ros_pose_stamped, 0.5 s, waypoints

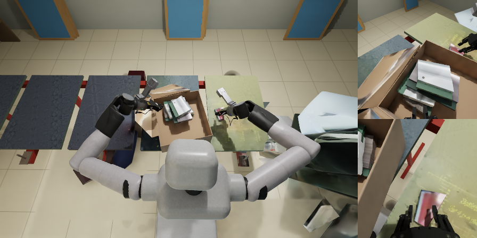R 507 -203 64, 45 23 -86, 48 -88 2, 40. L 485 168 166, 42 -54 -73, -73 -68 8, 14. Camera -112 46 1099, 48 1 -88, 1 -100 -1
right_pose: {position: {x: 0.5066, y: -0.2027, z: 0.0644}, orientation: {x: -0.934, y: -0.242, z: -0.257, w: 0.056}}
right_gripper: {position: 0.0401}
left_pose: {position: {x: 0.4847, y: 0.1683, z: 0.1658}, orientation: {x: 0.858, y: -0.360, z: 0.321, w: 0.179}}
left_gripper: {position: 0.0136}

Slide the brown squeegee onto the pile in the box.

right_pose: {position: {x: 0.5130, y: -0.1936, z: 0.0692}, orientation: {x: -0.877, y: -0.412, z: -0.234, w: 0.086}}
right_gripper: {position: 0.0065}
left_pose: {position: {x: 0.4859, y: 0.1742, z: 0.1633}, orientation: {x: 0.820, y: -0.477, z: 0.305, w: 0.081}}
left_gripper: {position: 0.0065}
